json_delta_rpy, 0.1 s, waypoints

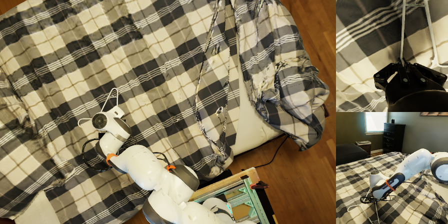R 636 335 -5, -2 5 -100, 36 93 4, 7. Camera 536 47 1192, 4 -2 -100, -38 -93 0

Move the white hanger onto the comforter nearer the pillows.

{"arm": {"position": {"x": 2.6, "y": 5.8, "z": 1.7}, "rotation": {"roll": 0.0, "pitch": 0.7, "yaw": -0.3}, "grip": 0.00}}
